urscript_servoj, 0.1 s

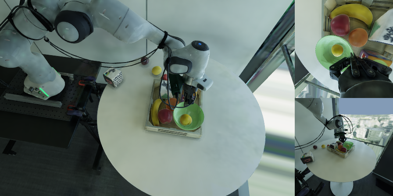R joints 11 55 -11 -71 -2 127 -5, 766 -3 72, 4 -19 -98, -19 96 -20, 4. Camera 638 -479 874, -8 51 -86, 99 17 1
servoj([0.1850, 0.9597, -0.1999, -1.2322, -0.0403, 2.2081, -0.0851])
rq_move(243)

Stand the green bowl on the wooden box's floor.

servoj([0.1809, 0.9474, -0.1928, -1.2542, -0.0505, 2.2238, -0.0735])
rq_move(254)
